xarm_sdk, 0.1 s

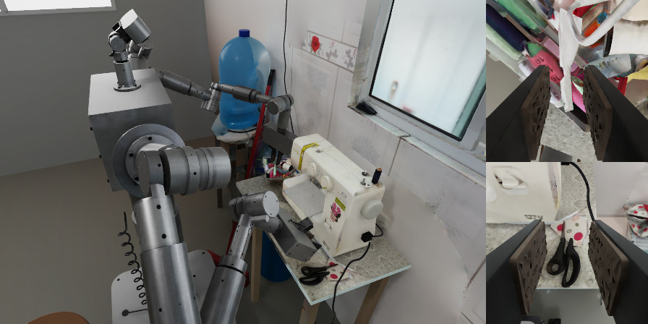R 338 -368 177, 73 0 -68, 0 -100 0, 28. L 493 142 89, -4 11 -99, 40 -91 -12, 22. Camera -45 -804 821, 31 77 -56, 93 -38 0
right.set_servo_cartesian([337.9, -368.1, 176.9, -179.9, -47.0, 0.1])
right.set_gripper_position(300)
left.set_servo_cartesian([493.4, 142.2, 89.1, -173.2, -0.5, 23.6])
left.set_gripper_position(237)

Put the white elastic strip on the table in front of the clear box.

right.set_servo_cartesian([337.9, -368.0, 176.9, -179.9, -46.9, 0.1])
right.set_gripper_position(296)
left.set_servo_cartesian([495.3, 143.1, 86.2, -173.6, -0.3, 23.3])
left.set_gripper_position(240)
